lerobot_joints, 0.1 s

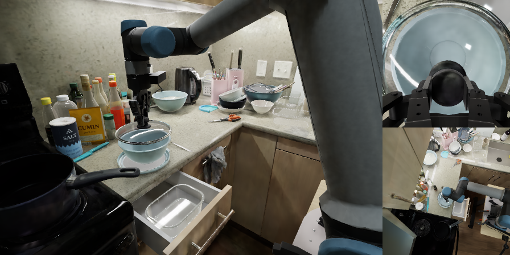R joints -191 -65 86 -111 -90 140, 660 13 164, 1 0 -100, -50 87 -1, 31. Camera 103 429 420, 58 -71 -39, -77 -63 0
{"j1.pos": -190.6, "j2.pos": -64.8, "j3.pos": 85.8, "j4.pos": -111.2, "j5.pos": -90.0, "j6.pos": 139.5, "grip.pos": 36}

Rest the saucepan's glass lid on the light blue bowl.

{"j1.pos": -190.6, "j2.pos": -64.5, "j3.pos": 86.0, "j4.pos": -111.3, "j5.pos": -90.0, "j6.pos": 139.5, "grip.pos": 0}
